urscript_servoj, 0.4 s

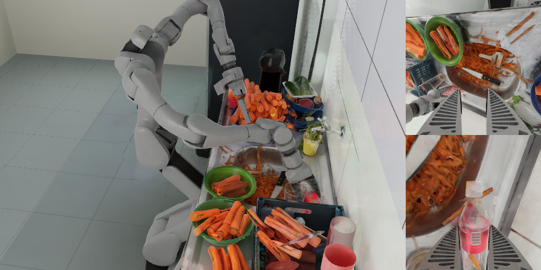R joints -16 -38 -82 -76 -23 -24 59, 477 -225 150, 46 -5 -89, 85 31 42, 65. L joints -53 67 144 -148 21 2 -41, 183 45 328, 42 -40 -81, -1 89 -45, 56. Base. Camera 287 -1573 1344, -16 81 -56, 98 19 0
servoj([-0.2797, -0.6716, -1.4374, -1.3291, -0.3942, -0.4207, 1.0220]) # right
rq_move(117) # right
servoj([-0.9191, 1.1637, 2.5183, -2.5821, 0.3687, 0.0422, -0.7204]) # left
rq_move(137) # left
set_base([0.000, 0.000, 0.0000])

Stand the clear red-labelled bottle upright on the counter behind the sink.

servoj([-0.2818, -0.6765, -1.4349, -1.3441, -0.3900, -0.4236, 1.0187]) # right
rq_move(226) # right
rq_move(135) # left
set_base([0.000, 0.000, -0.0001])
